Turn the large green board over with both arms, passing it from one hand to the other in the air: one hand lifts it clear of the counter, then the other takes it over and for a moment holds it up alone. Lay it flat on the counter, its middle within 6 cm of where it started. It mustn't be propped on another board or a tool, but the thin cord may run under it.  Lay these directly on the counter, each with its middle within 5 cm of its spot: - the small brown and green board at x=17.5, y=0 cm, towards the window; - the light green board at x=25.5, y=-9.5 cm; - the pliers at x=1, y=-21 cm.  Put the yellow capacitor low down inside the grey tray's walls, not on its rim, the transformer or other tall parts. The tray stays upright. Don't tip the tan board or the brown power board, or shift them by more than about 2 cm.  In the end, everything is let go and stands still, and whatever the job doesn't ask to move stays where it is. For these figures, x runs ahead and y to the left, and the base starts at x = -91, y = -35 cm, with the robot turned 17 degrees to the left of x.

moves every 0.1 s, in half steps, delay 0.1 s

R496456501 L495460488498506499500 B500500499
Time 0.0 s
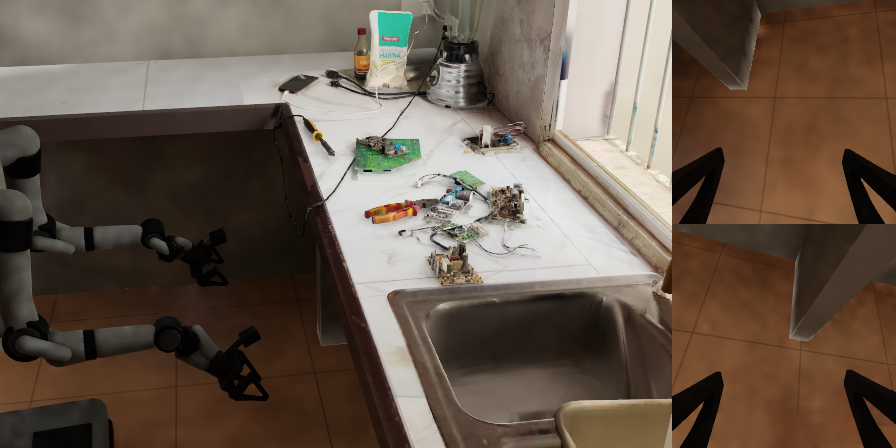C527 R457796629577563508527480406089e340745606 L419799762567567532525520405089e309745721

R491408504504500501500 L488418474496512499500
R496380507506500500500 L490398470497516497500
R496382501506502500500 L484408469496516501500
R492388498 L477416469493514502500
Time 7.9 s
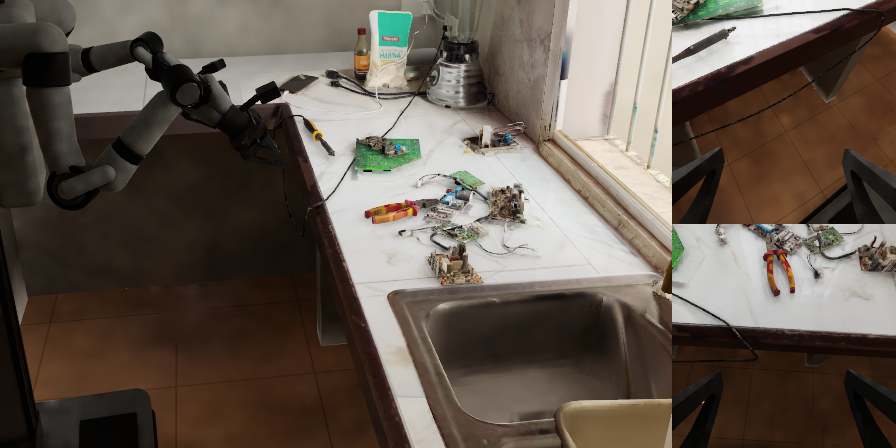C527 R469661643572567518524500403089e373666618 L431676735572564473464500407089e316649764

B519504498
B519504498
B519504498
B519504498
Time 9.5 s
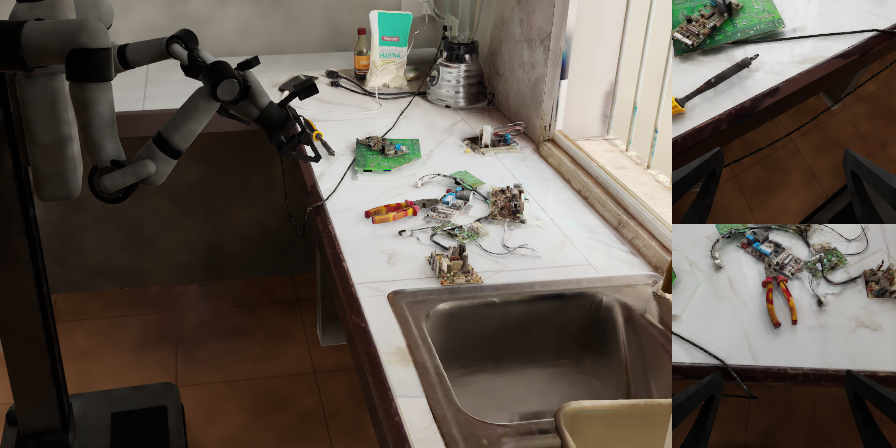C527 R487661648572567516522500402089e391666625 L451676741571564471462500407089e336649772

B519504498
B519504498
B519504498
B518505498
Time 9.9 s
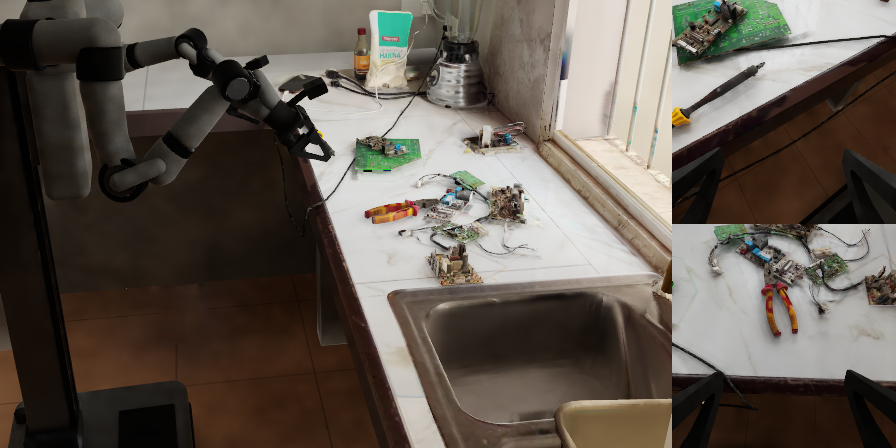C527 R492661649572567516522500402089e395666627 L456676742571564471462500408089e341649774

B518505497
B518505497
B518504498
B519504498
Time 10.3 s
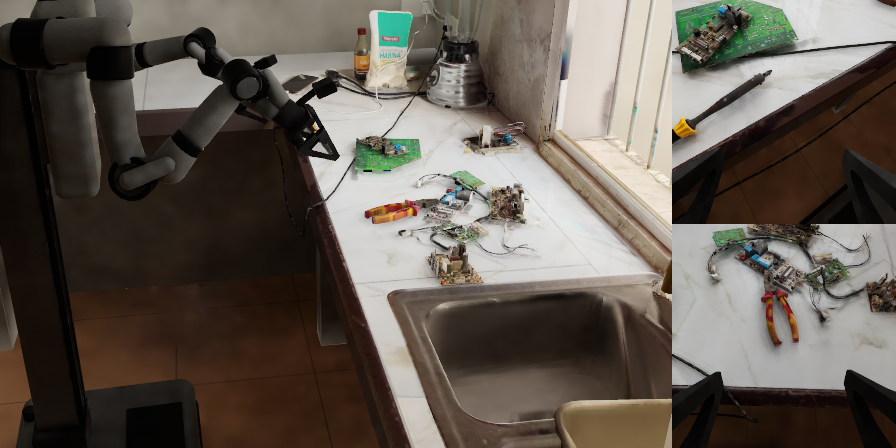C527 R496661651572567516521500402089e399666629 L461676744571564471462500408089e346649776

B519504498
B519504498
B519504497
B518504497
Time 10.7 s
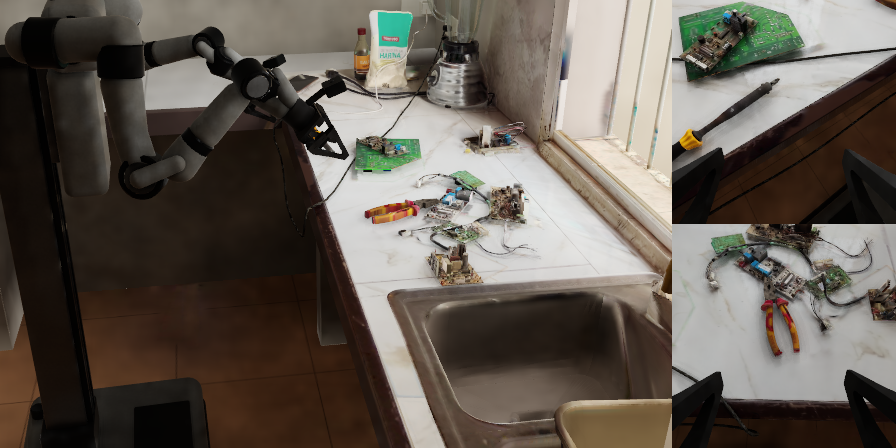C527 R501661652573567515521500402089e404666630 L466676745571564470461500408089e351649778

B518504497
B518505498
B519505498
B519505498
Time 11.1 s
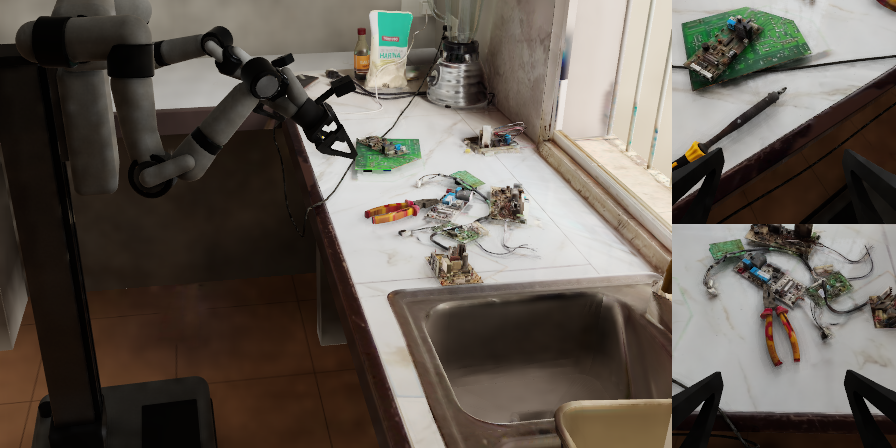C527 R506661653573567515520500402089e409666632 L471676746571564470461500408089e357649780

B519504498
B519504498
B518504498
B518504498
